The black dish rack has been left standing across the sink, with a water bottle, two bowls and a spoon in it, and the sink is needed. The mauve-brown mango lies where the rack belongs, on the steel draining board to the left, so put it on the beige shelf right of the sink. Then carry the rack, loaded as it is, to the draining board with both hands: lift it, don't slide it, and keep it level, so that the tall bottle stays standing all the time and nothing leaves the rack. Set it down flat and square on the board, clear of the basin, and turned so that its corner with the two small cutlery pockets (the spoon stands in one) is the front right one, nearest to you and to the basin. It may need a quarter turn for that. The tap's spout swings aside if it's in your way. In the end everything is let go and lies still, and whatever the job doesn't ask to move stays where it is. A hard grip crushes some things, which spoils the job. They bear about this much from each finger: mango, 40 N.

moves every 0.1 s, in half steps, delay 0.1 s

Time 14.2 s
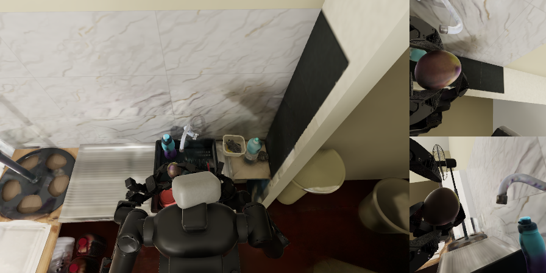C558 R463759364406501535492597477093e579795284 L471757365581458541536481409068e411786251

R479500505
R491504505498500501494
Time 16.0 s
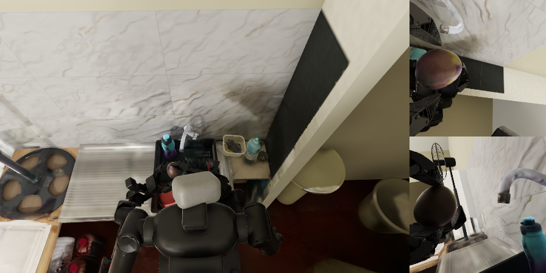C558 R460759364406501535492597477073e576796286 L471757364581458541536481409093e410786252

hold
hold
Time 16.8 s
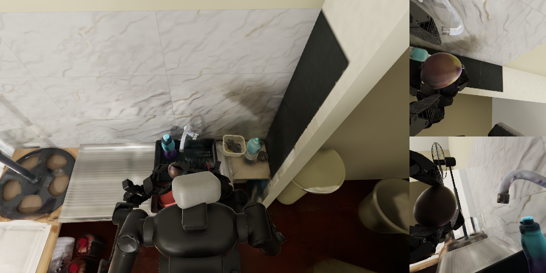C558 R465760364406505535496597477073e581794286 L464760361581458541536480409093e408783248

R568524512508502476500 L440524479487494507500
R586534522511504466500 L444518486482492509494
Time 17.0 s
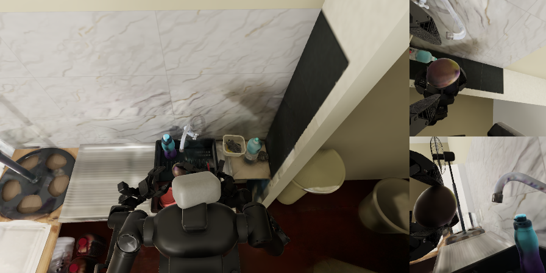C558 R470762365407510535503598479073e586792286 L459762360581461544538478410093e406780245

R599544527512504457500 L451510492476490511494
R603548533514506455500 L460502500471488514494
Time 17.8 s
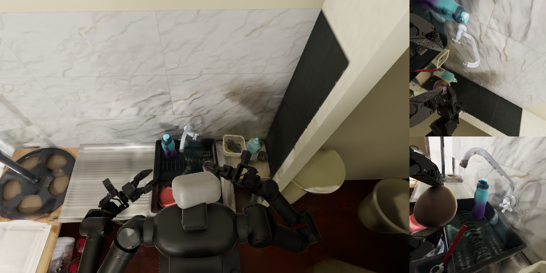C558 R513786379435559548565576495073e612770289 L443764363573505568561451438067e392755235

R605570545510508452500 L472520516470488523488
R602572542510506452500 L473526520470488523492
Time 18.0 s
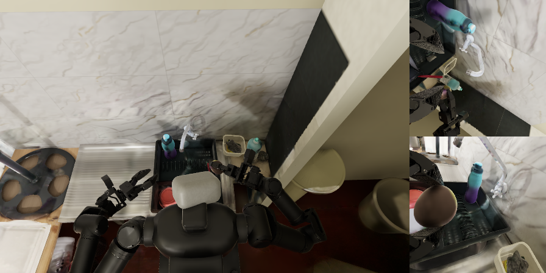C558 R521791383444566551574567496073e614767290 L440766365570515570566450444061e389751236

R602574542511506454500 L476532521470488523495
R600578543509508454500 L476538523472488523500
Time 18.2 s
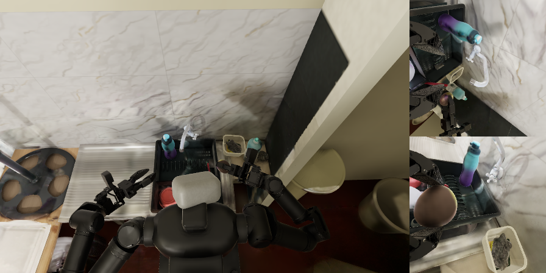C558 R531798387457571555585553497073e616764290 L438769367565528571573449454058e384747239

R600582543509508452500 L475546526472488523500
R598582544509506452500 L477556531472486523500
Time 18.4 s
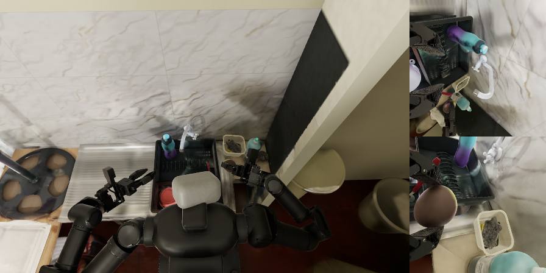C558 R542807392471576559592538496073e617763291 L435773370558540571579451463057e378743244

R596582544509506454500 L482562532472486523500
R586584539507506459500 L487572534474486522500
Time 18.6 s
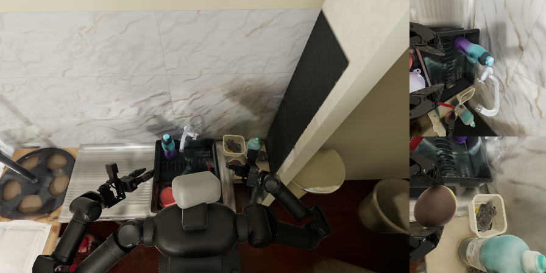C558 R554817397488577563598519495073e617763293 L432781375548554569586456475057e371739254

R575588533504506464500 L486580537474486522500
R556584525503506473500 L492592537476486521500
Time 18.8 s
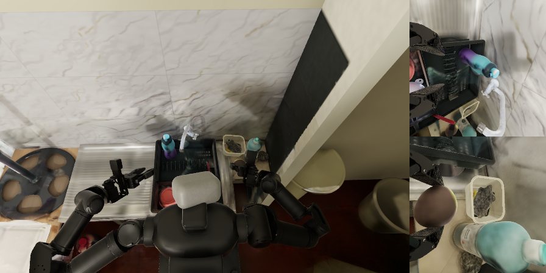C558 R560824400497577564599509494073e616765294 L430787378541562567590460482057e368737261

R540580518503504480500 L494596538478486521500
R523568511500502489500 L499600534479486518500
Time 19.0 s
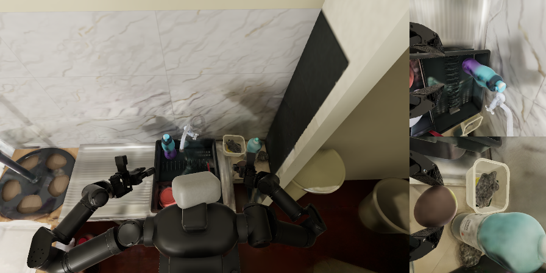C558 R564832402504576565600501493073e614768294 L429796383532569565594466490057e364734271

R512558504 L499598534481486517500
R506538506 L500588525484490514500
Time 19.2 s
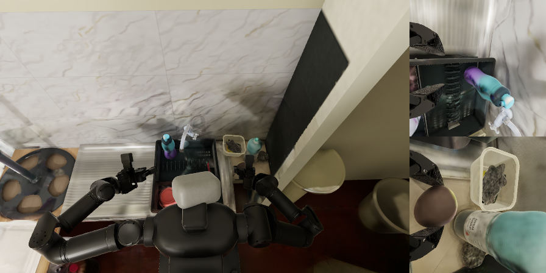C558 R564838402504576565600500493073e612770294 L428805387523575562596472498057e362732283

R505530502 L502574518487492511500
R506514504 L500554511491494510500
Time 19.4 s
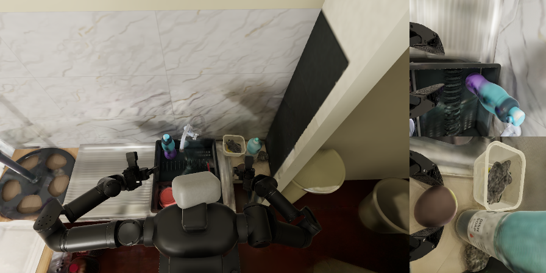C558 R564842402504576565600500493073e611771294 L428812390518578560597475502057e362731292

R506508504 L502538506494498506500
R506504504 L500520500
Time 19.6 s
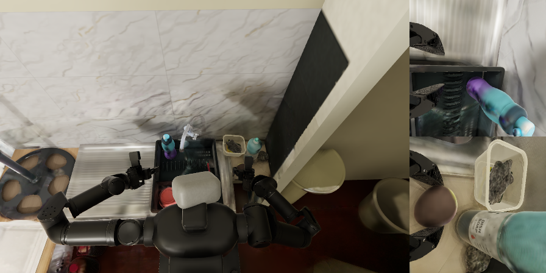C558 R564842402504576565600500493073e611772294 L428816391516579559597478504057e362731296

R507504502 L499510496
R506502500 L499504496
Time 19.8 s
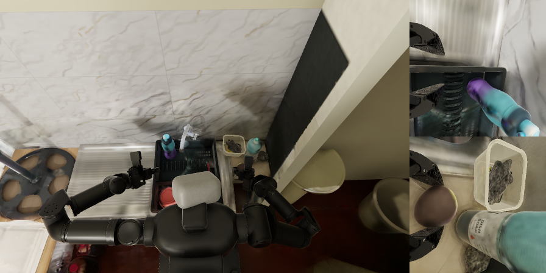C558 R564842402504576565600501493073e611772294 L428816391516580558597478504057e363730297

R506502500 L499504496
R506502500 L499504498
R506502500
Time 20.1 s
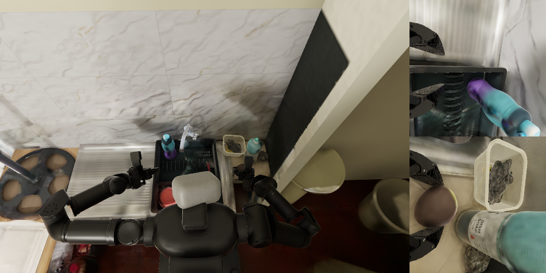C558 R564842402504576565600501493073e611772294 L428817391516580558597478504057e363730297

R504502501
R504502501
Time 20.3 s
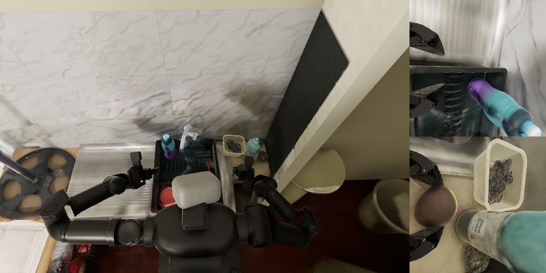C558 R565842403505576565600500492073e611772294 L428817391516580558598478504057e363730297

R504502501
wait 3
R502500499502500499520
R502500499502500499520
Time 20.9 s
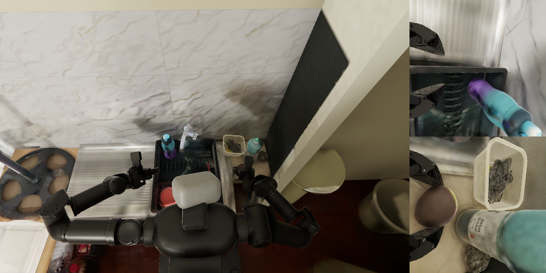C558 R565842403505575565600500492076e611772294 L428817391516580558598478504057e363730297

R497500499500500500516
R496498499500500500507
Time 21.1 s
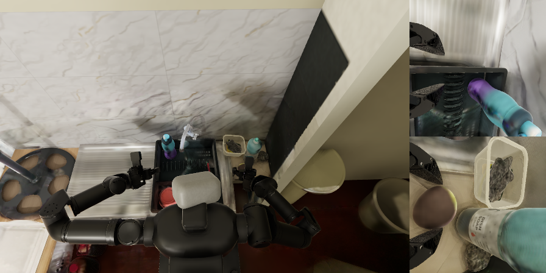C558 R566843402506576565600500492092e611772294 L428817391516580558598478504057e363730297

R496498501
R496498501
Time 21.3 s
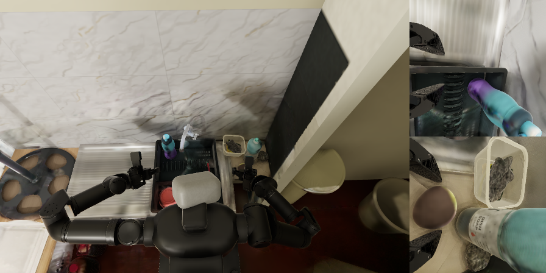C558 R566843402506576565600499492093e611772294 L428817391516580558598478504057e363730297

R496498501
hold
R497490492
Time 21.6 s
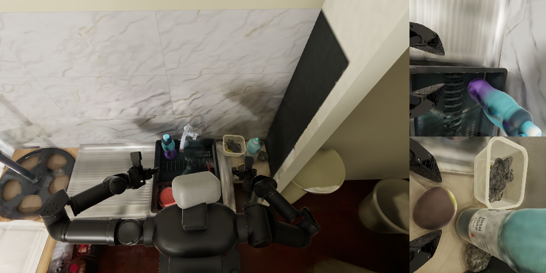C558 R565842402506576565600500492093e611772294 L428817391516580558598478504057e363730297

R499482485
R498464469
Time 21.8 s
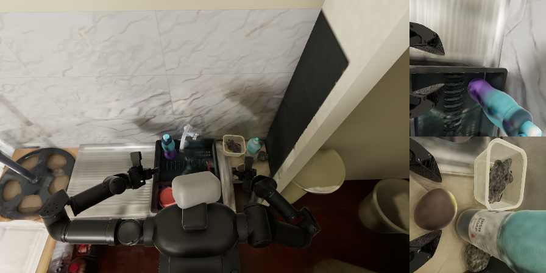C558 R565841401505576565600500492093e612771293 L428817391516580558598478504057e363730297

R495452457501500502500
R479440452500496511500
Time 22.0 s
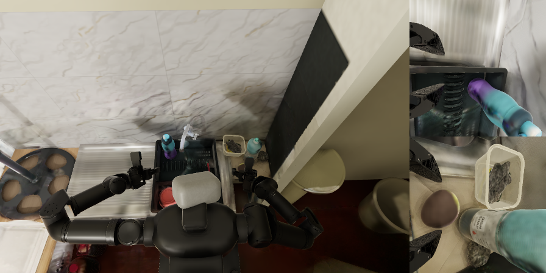C558 R564836397505575566600501492093e614767291 L428817391516580558598478504057e363730297

R468440452495494517500
R453444464497490527494
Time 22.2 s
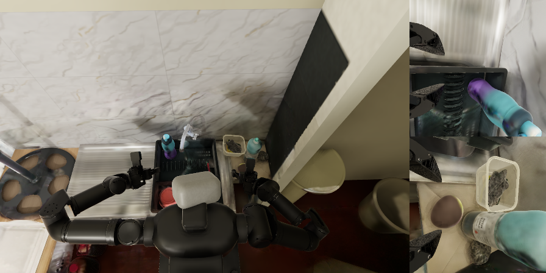C558 R561829392499577564600507494093e617762288 L428817391516580558598478504057e363730297

R442452474496488536494
R444464480493490539487
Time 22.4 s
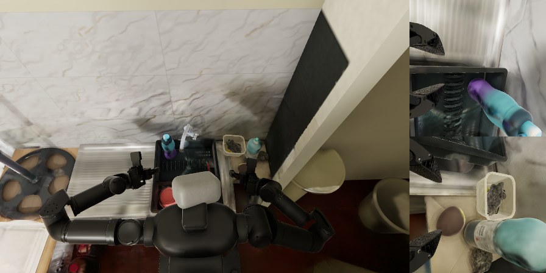C558 R554824389485577563598520499089e619758287 L428817391516580558598478504057e363730297

R447468489494492542487
R451476492495492544487e494508472
